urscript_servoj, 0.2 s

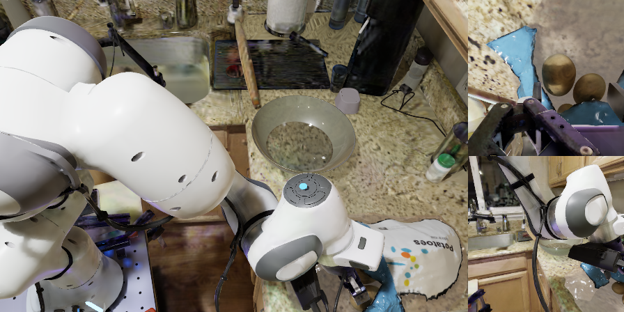R joints -34 10 11 -138 -33 172 7, 554 -204 106, 35 -22 -91, 0 97 -24, 70. Camera 251 -358 863, 17 57 -80, 96 -29 0
servoj([-0.6008, 0.1714, 0.2003, -2.4109, -0.5823, 2.9986, 0.1157])
rq_move(53)

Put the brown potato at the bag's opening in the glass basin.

servoj([-0.5380, 0.2767, 0.1105, -2.3411, -0.7334, 3.0294, 0.2680])
rq_move(74)
